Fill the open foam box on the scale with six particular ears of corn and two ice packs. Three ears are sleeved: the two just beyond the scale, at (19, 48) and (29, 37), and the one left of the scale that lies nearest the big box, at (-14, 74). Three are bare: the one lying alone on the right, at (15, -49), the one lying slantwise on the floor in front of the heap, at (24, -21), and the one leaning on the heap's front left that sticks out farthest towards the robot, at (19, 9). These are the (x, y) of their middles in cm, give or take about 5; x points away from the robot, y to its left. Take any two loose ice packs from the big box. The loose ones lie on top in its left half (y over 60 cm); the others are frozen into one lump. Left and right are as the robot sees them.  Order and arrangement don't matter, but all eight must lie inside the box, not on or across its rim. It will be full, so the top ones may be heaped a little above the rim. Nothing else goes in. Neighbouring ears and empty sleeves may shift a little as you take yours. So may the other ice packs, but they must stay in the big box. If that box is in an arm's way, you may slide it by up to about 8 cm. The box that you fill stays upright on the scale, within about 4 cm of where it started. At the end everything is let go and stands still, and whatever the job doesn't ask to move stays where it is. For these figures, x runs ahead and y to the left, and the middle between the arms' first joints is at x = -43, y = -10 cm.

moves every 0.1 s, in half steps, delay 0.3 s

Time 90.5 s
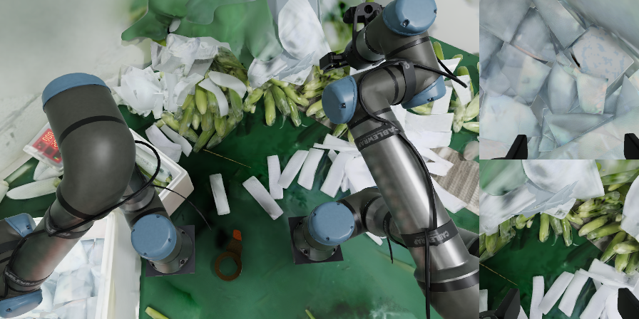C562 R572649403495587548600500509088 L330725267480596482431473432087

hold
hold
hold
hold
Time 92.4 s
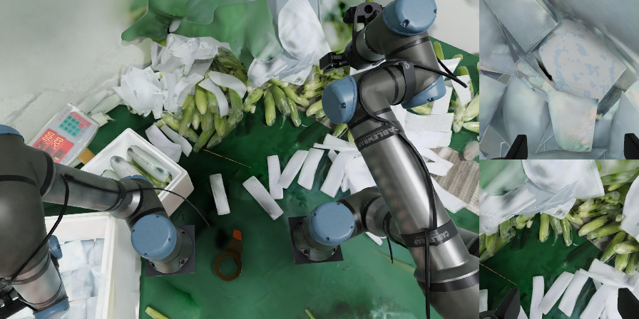C562 R572649403495587548600500509088 L319752254468590470434456439087

hold
L497512497500500500491
L494522492500500500491
L488530489500500500491
L486528488
L488528489
L488526489
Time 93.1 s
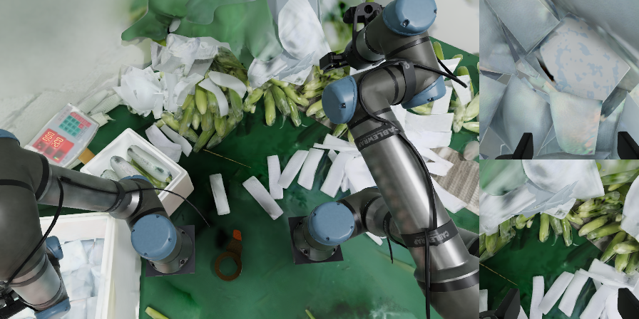C562 R572649403495587548600500509088 L319755254468590470434456439078

L488528489
L486528488
L490520491
L492514492
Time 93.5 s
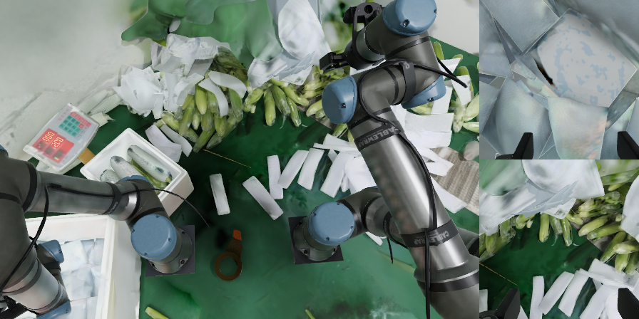C562 R572649403495587548600500509088 L317760252468590470434456439078

L493512494
L492516492
L492516492
L492516492
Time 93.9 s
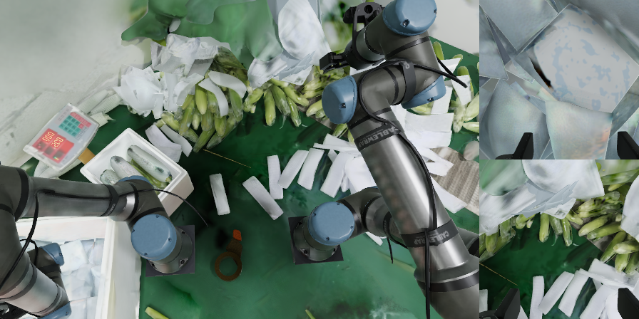C562 R572649403495587548600500509088 L315764251468590470434456439078

L492518492
L493510494500500500460
L497504495500500500460
L499498498500500500460
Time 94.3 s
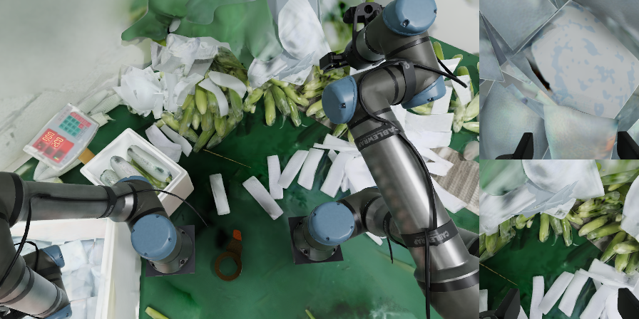C562 R572649403495587548600500509088 L314767250468590470434456439078

L498498500500500502460
L498498500500500502460
L498498500500500502460
hold
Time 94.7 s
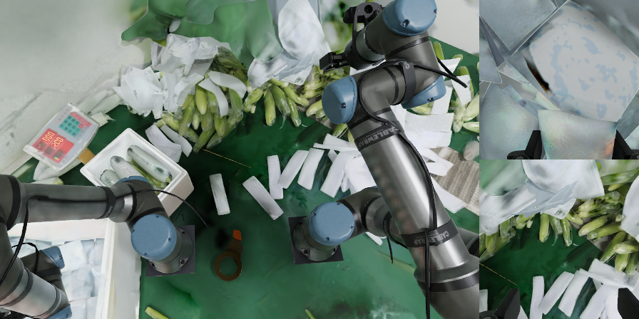C562 R572649403495587548600500509088 L314768249468590470434457439064

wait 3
L518470504
L535438510500504500490
L556408526499516498490
L561402537499526498490
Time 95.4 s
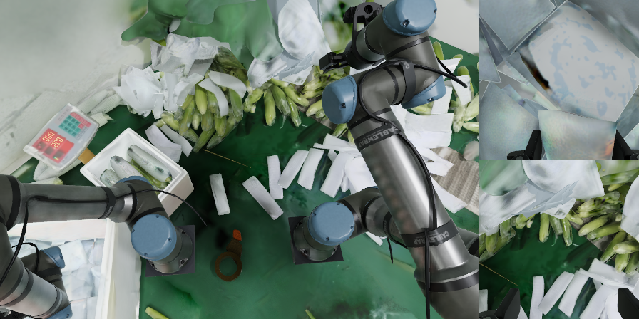C562 R572649403495587548600500509088 L314767249468590470434456439064

L563410546497536497490
L559420547497540497490
L554430548497542495490
L554428550497542497490
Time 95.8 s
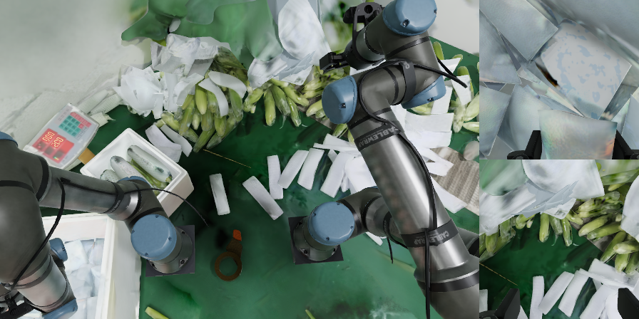C562 R572649403495587548600500509088 L323752254466590473427457447064

L554428550497542497490
L556428550494542499490
L554430548495542497490
L554430548494542499490
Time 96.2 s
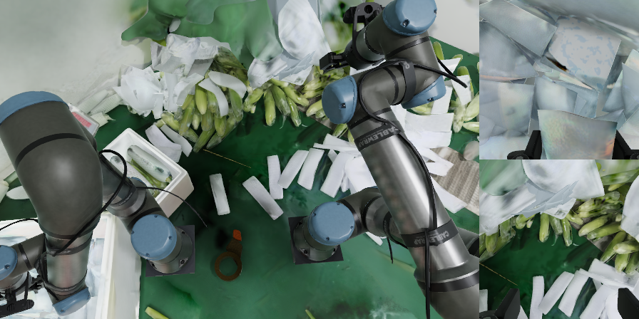C562 R572649403495587548600500509088 L333739263462591481415458468064

L545440542496536499490
L539450536496530499490
L522474520498516500490
L509486506498508500490
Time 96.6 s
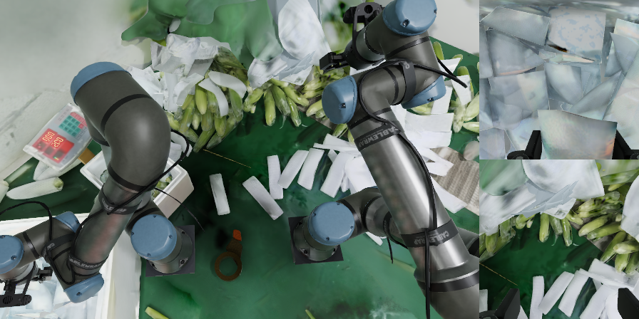C562 R572649403495587548600500509088 L343726272459591489409458493064

hold
hold
hold
hold
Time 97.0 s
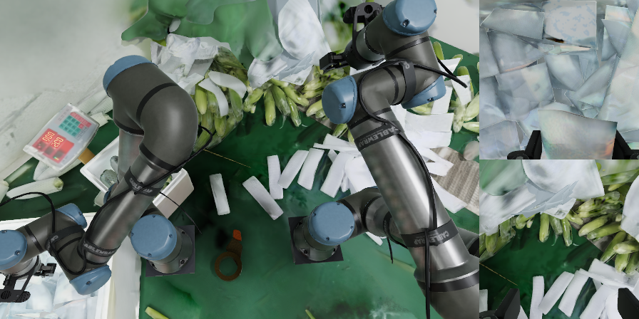C562 R572649403495587548600500509088 L347721275458591492409458503064

L498500508500504500490
L493502527499516498490
L486504558498536493490
L480506590494556490490
L480510617493572488490
L487512641491586487490
L497514660491598486490
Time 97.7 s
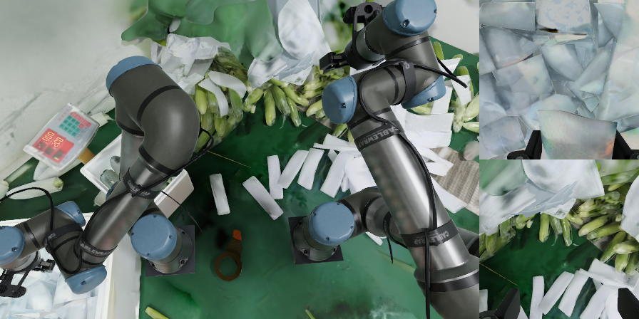C562 R572649403495587548600500509088 L345722282460592497409461516064

L511514676491606486490
L526516683491612486490
L544516683491614487490
L560516679492616490490
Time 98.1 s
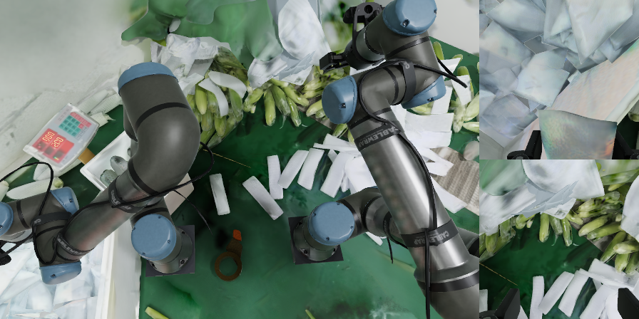C562 R572649403495587548600500509088 L343724304468594509425469558064

L574516670494612490490
L584514656494608490490
L589514637496598491490
L586512613496586493490
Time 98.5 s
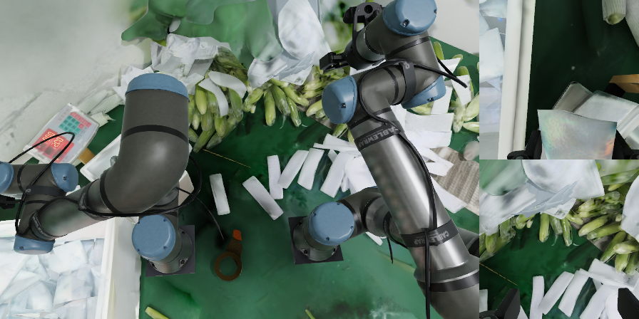C562 R572649403495587548600500509088 L350727337487597520480478595064

L577512591498570493490
L560508566497554495490
L538506538499534496490
L517502516500514500490
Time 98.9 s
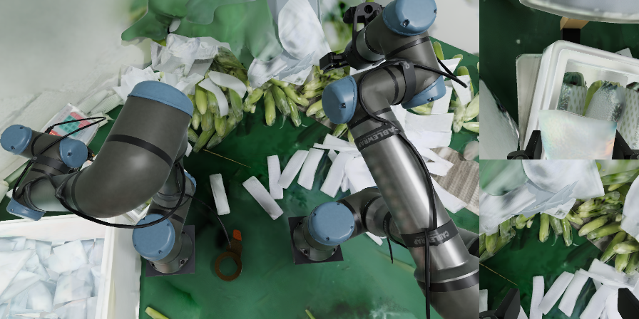C562 R572649403495587548600500509088 L365729363506598520540479589064

L503500503
hold
hold
hold
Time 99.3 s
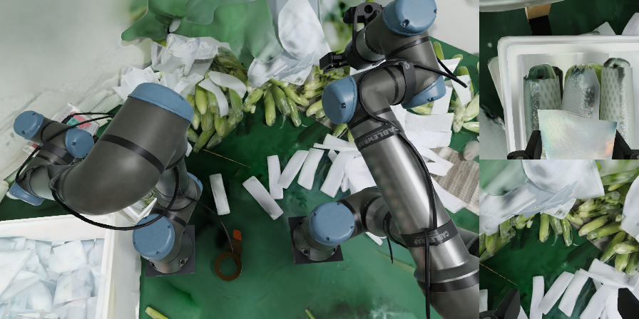C562 R572649403495587548600500509088 L373730372513598516561479577064

L500528500
L500578500
L502600499
L504566499
L502520499
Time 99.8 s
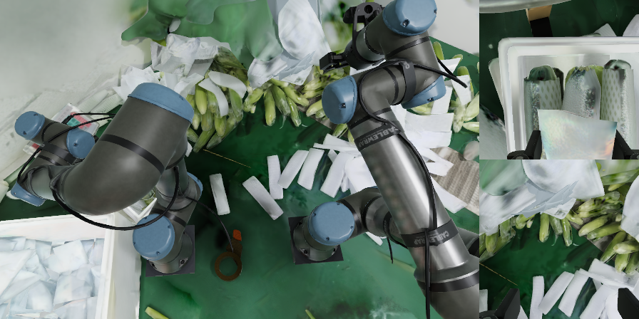C562 R572649403495587548600500509088 L373731372512598516561480577064

hold
hold
hold
L500508500
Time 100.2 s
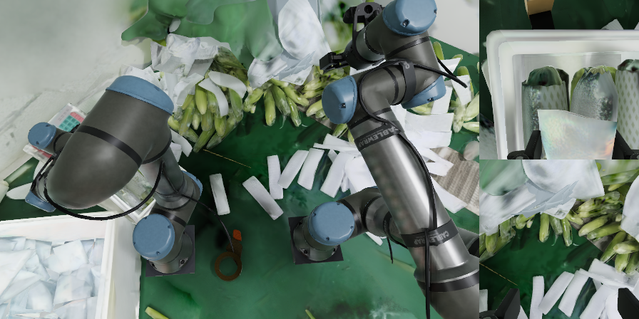C562 R572649403495587548600500509088 L373743372512598516560480577064

L500516500
L500514500500500498514
L500506500500500498511
L500500500500500500511
L498500500500500500507
L495466495
L495432488
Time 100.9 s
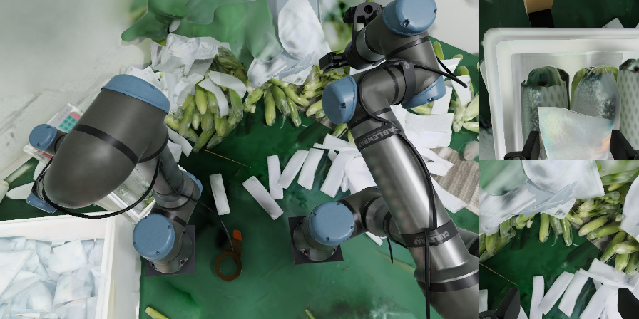C562 R572649403495587548600500509088 L374745372513598517560479577071

L504396491495500505507
L520392493489500510507
L533398500487500511512
L535412500487500511506
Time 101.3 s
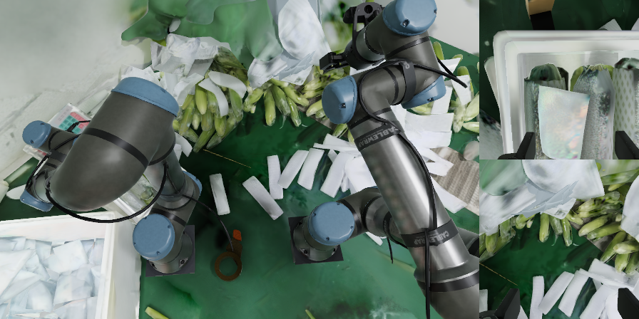C562 R572649403495587548600500509088 L373737370513598516560479577075

L522448503492500506505
L510478502
hold
hold
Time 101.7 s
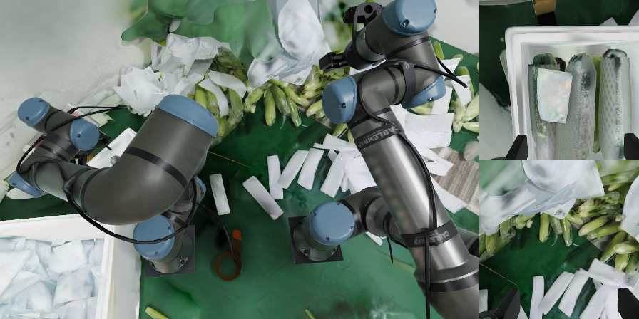C562 R572649403495587548600500509088 L378722370508599510561488578087

L497500497500498500500
L486500490500490500500
L468502480500476500500
L452502468498460500500
L437502456498448500500
L425502443496438499500
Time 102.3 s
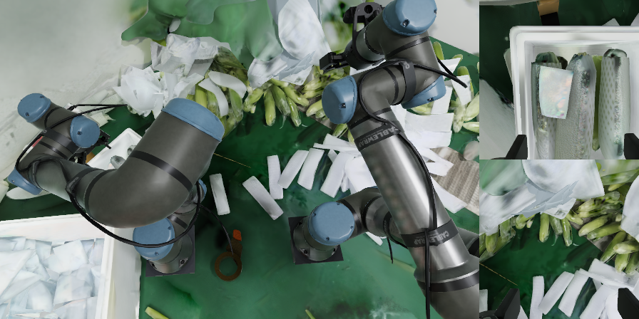C562 R572649403495587548600500509088 L378719369506599508558490580087

L416504428496428501500
L411504415496420501500
L408504402498412501500
L409504390498408500500
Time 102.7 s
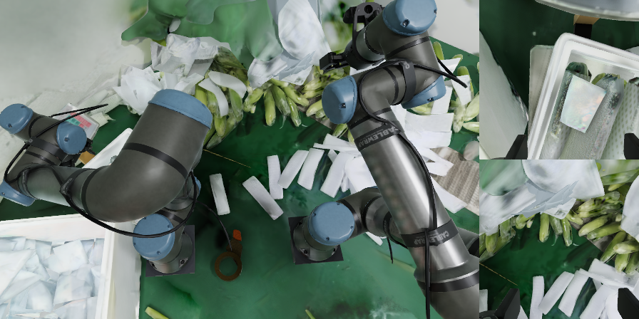C562 R572649403495587548600500509088 L368719362504600509534490593087

L412506378498404500500
L418506369496400499500
L426506361496398499500
L436504355498398500500
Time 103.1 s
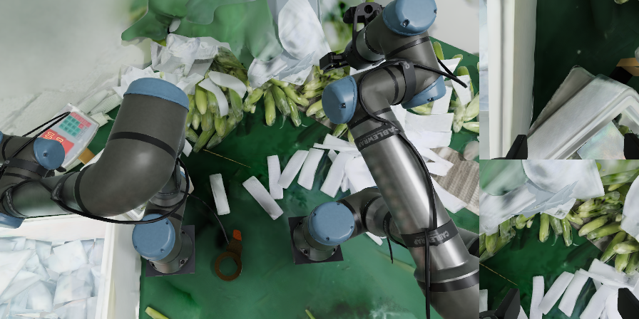C562 R572649403495587548600500509088 L350720343499600507474493596087

L447506352498402500500
L457506352498404500500
L469506355498408500500
L478506361500414500500
